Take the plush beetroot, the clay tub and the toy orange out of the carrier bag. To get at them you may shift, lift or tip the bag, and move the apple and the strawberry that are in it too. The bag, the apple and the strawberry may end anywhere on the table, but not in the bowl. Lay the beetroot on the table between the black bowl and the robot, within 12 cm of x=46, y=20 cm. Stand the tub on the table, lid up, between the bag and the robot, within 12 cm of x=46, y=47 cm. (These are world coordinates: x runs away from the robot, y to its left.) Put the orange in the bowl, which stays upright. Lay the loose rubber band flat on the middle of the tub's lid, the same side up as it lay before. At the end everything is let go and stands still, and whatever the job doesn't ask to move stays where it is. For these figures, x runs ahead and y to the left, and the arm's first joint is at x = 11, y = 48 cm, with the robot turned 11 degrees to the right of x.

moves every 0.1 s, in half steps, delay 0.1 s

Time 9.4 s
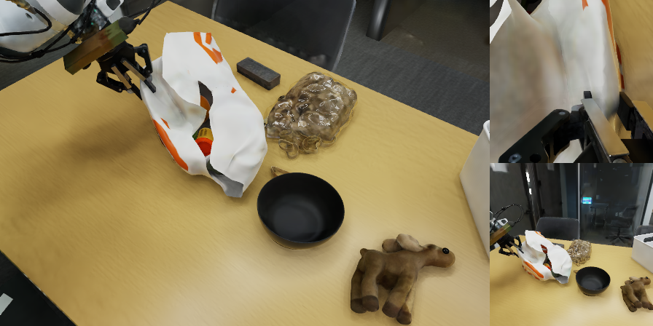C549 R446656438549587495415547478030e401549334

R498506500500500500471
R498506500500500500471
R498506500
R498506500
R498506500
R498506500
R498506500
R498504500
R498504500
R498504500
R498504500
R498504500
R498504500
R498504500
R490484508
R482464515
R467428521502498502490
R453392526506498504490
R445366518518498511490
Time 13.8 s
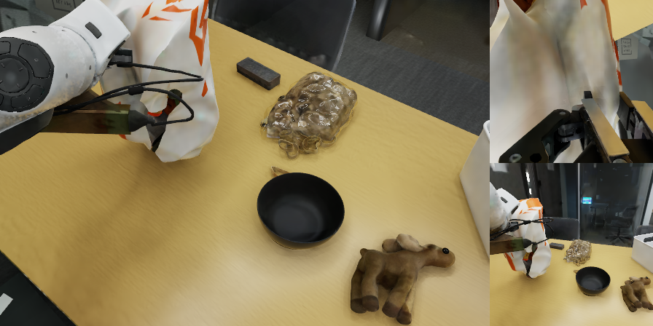C549 R439607405492548588401490496029e399564245

R531486473528494509490
R531490479526496507490
R534494485524496505490e541548471
R536498493524496505490e547544480
R540502499522498503490
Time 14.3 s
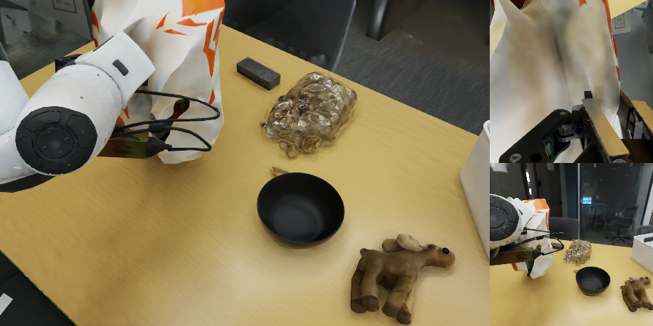C549 R445607401487534593402482493029e406573238

R542506509520498503490
R500500500500500500490
R500500500500500500490
R496500498
R504500496
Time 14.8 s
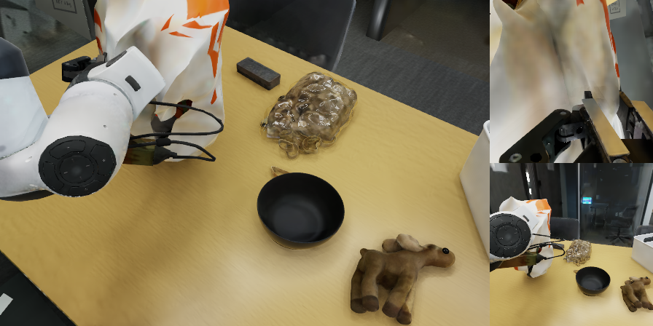C549 R445607401486530594403478492028e410577237

R508498496
R510498496
R510498496
R508484494
R508470492
R508470486510496496490
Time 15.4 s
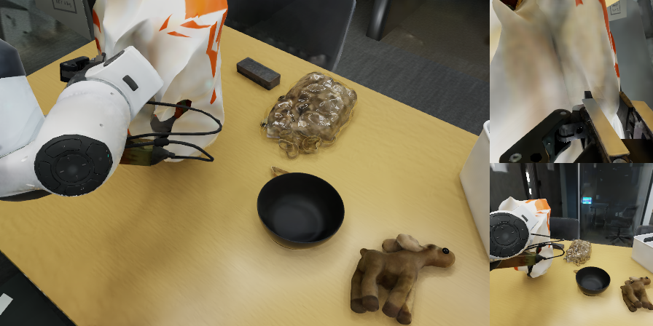C549 R445607400486531594403479493028e409578236

R507470480522490495490
R511476484528490499490
R514478486534490501490
R514480494534490505490
R514482502532492505490
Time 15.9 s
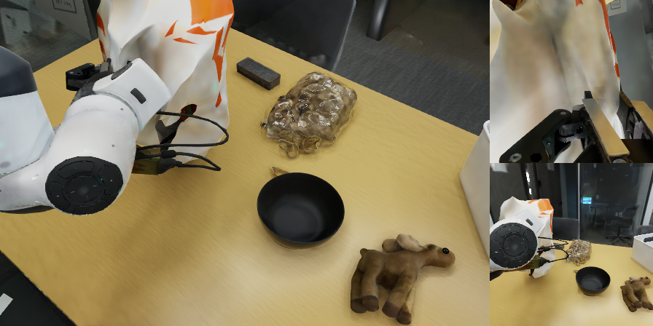C549 R448608397485524596403478491028e410582234

R514482510528492505490e564570488
R519482515526494503490e564562496
R523482519524496503490
R529482521522498503490
R531484525522498503490
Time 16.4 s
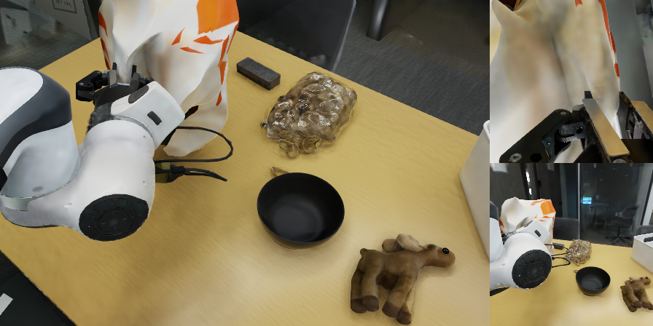C549 R450610398482515597404474486028e417591232

R531484525522498503490
R529484525522498503490
R527484525520498503490
R525482523518500501490
R523482521518500501490
